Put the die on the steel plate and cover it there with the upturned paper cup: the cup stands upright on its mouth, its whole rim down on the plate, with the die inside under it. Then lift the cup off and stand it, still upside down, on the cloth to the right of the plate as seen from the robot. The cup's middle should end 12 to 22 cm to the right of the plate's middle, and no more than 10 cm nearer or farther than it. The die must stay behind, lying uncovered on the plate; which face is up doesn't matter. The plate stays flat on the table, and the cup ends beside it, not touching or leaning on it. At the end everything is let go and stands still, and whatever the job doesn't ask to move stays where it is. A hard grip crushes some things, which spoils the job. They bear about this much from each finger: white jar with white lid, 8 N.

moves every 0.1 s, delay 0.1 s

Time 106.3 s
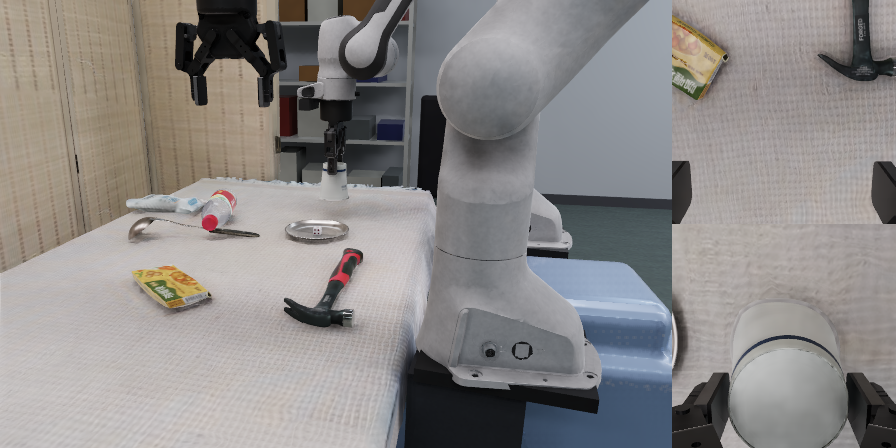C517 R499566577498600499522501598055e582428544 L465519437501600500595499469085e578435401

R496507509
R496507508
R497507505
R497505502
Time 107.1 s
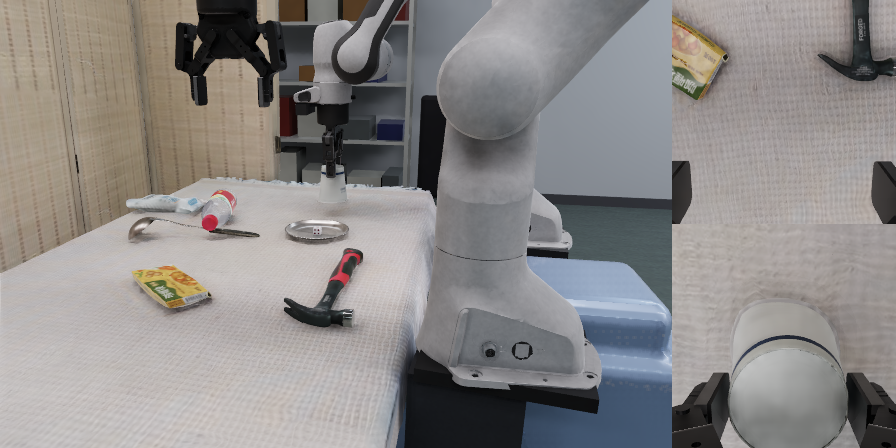C517 R498569579501600501520499598055e576428543 L465519437501600500595499469085e578435401

R501498499
R501498498
R501498498
R501498497
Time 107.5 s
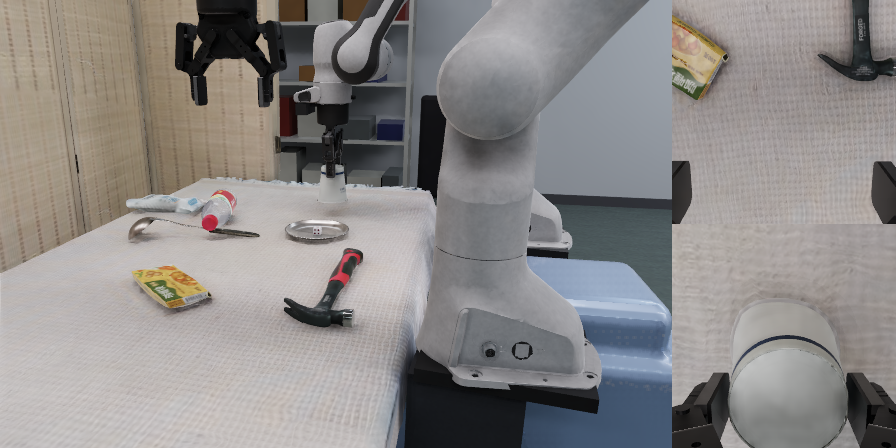C517 R498569580501600501520499598055e576428543 L465519437501600500595499469085e578435401

R501498497
R501498497
R501507498
R500516498
R501523499
R503528501
R503529504502499497500
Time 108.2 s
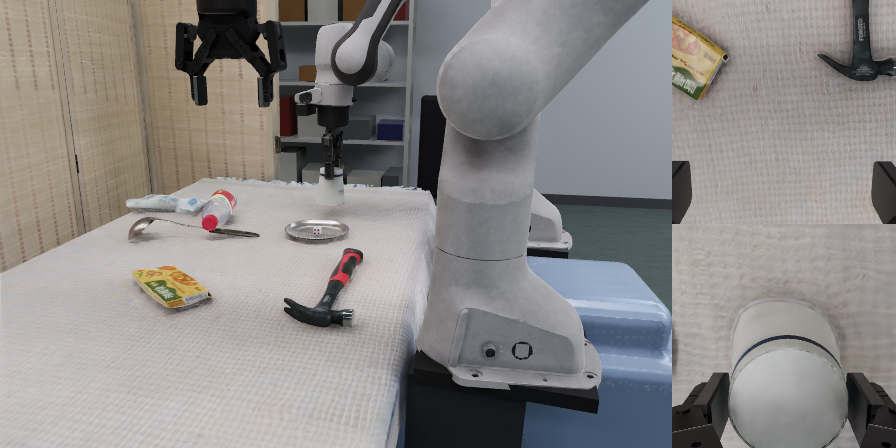C517 R497571578497600498521503598055e574428543 L465519437501600500595499469085e578435401

R503527505503499496500
R502520506503499496500
R501514506503499497500
R500509506503499498521
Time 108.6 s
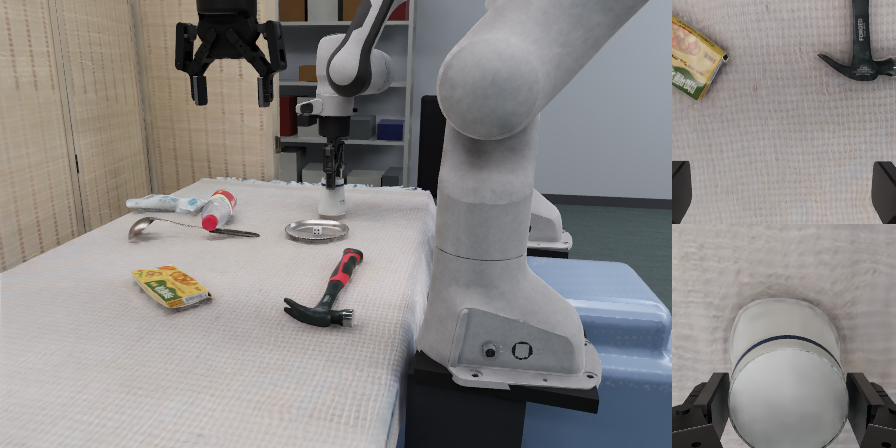C517 R498576578498600498521502598055e568429541 L465519437501600500595499469085e578435401

R499506505502499498521
R499505505502499498521
R500505505502499498508
R499505504
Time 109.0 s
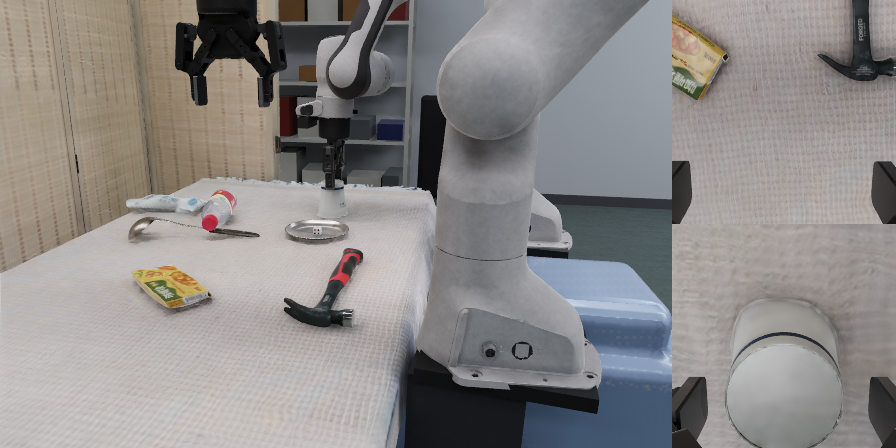C517 R498577578499600499521502598076e566429541 L465519437501600500595499469085e578435401

R499504504
R499503503
R499502502
hold
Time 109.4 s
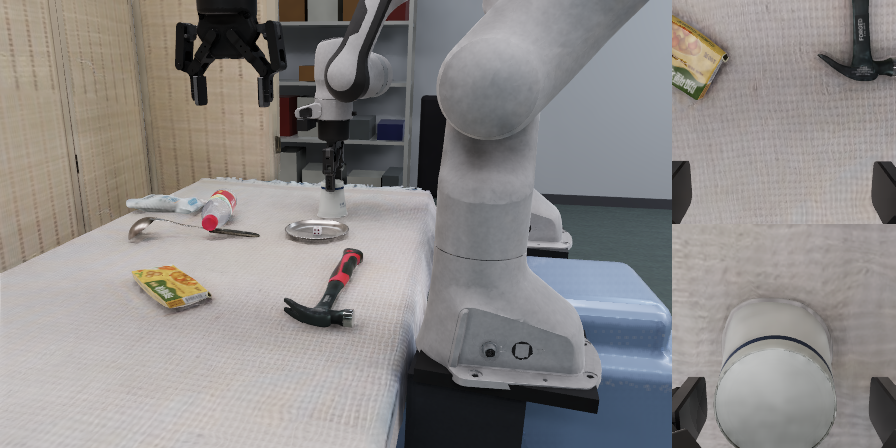C517 R498578579500600500520500598076e564430540 L465519437501600500595499469085e578435401

hold
R499498498
R500488498
R500479498
R500461498
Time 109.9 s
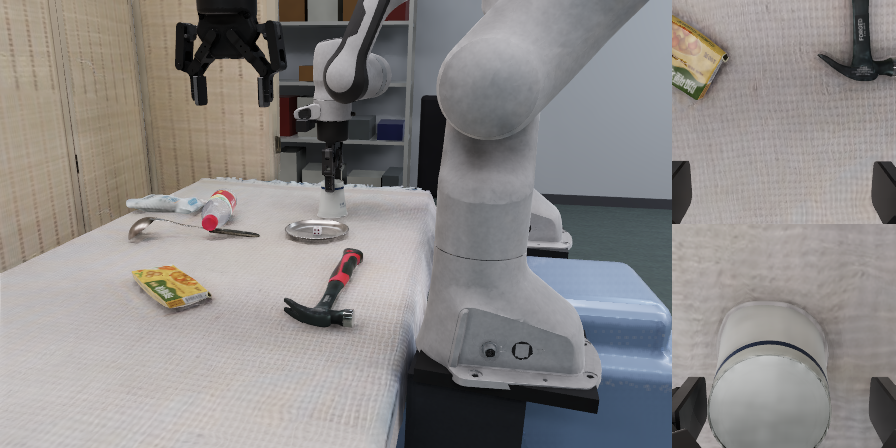C517 R498578580501600501519498598076e564430540 L465519437501600500595499469085e578435401

R502445496498502501500
R504430497497503502500
R506420497496503504500
R508424497497502504500
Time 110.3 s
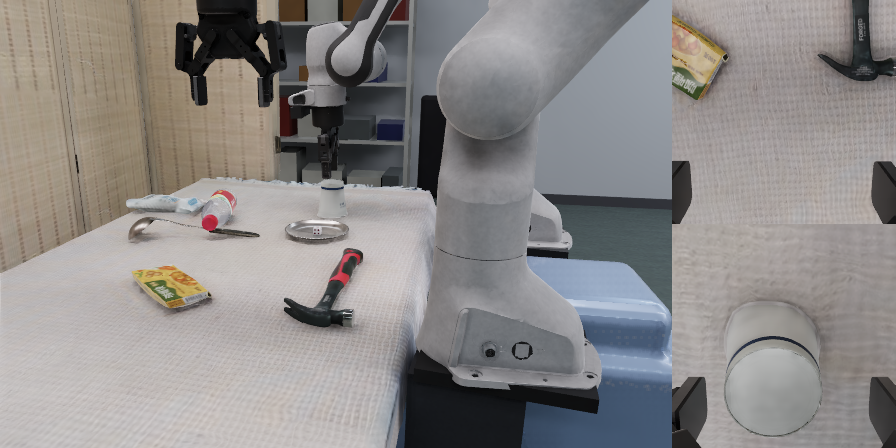C517 R496567580503600502518497598076e574428543 L465519437501600500595499469085e578435401

R509433498498502503500
R511455499
R511475500
R512489502502502500500
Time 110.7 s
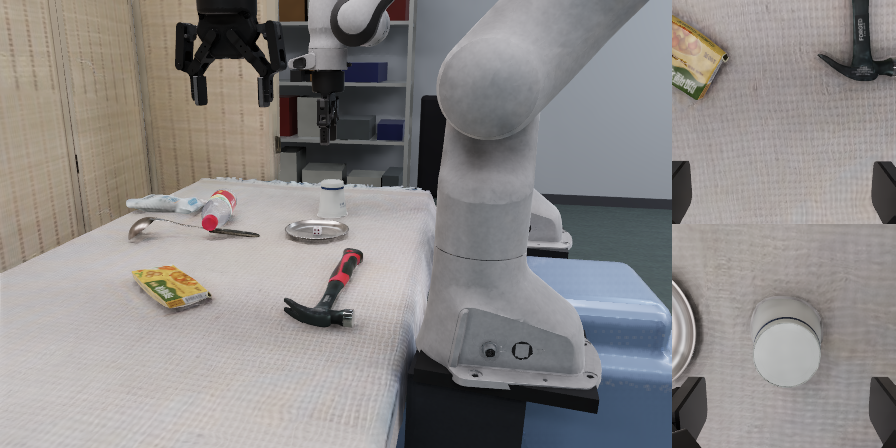C517 R495550579500600498519502598076e592429545 L465519437501600500595499469085e578435401

R512495503503502499500
R512496504503502499500
R512496503502502499500
R511496502
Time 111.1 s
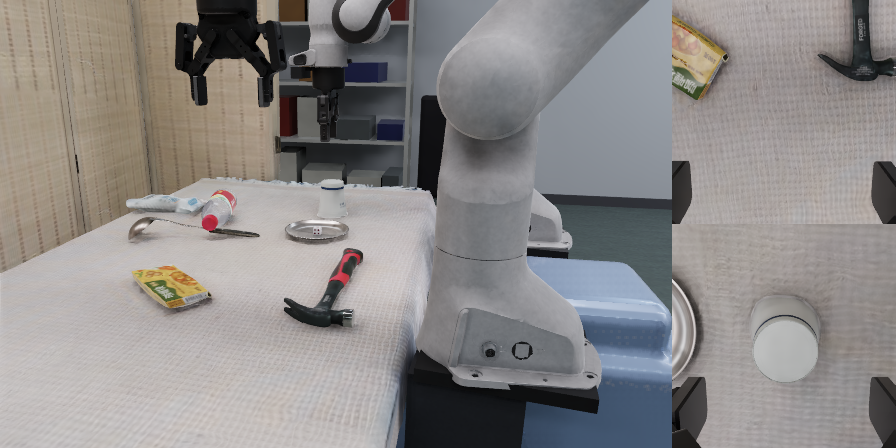C517 R496549579500600499519501598076e594429545 L465519437501600500595499469085e578435401

R508496500
R506497498
R503498497
R501499497
